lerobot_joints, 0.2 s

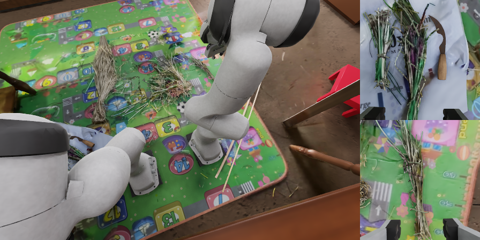R joints -50 8 15 -136 -3 143 5, 418 -486 190, 0 1 -100, 13 -99 -1, 46. L joints 29 -25 38 -167 22 145 47, 163 486 191, 3 -3 -100, 70 -71 4, 56. Camera -139 6 860, 34 -14 -93, -39 -92 0
{"right_j1.pos": -49.8, "right_j2.pos": 7.8, "right_j3.pos": 15.5, "right_j4.pos": -135.6, "right_j5.pos": -2.7, "right_j6.pos": 142.9, "right_j7.pos": 4.9, "right_grip.pos": 60, "left_j1.pos": 29.3, "left_j2.pos": -24.5, "left_j3.pos": 38.2, "left_j4.pos": -167.1, "left_j5.pos": 22.3, "left_j6.pos": 144.6, "left_j7.pos": 46.5, "left_grip.pos": 72}

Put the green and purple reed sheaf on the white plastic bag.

{"right_j1.pos": -49.8, "right_j2.pos": 7.8, "right_j3.pos": 15.5, "right_j4.pos": -135.6, "right_j5.pos": -2.7, "right_j6.pos": 142.9, "right_j7.pos": 4.9, "right_grip.pos": 59, "left_j1.pos": 30.9, "left_j2.pos": -24.1, "left_j3.pos": 36.9, "left_j4.pos": -166.8, "left_j5.pos": 24.6, "left_j6.pos": 144.4, "left_j7.pos": 43.6, "left_grip.pos": 74}
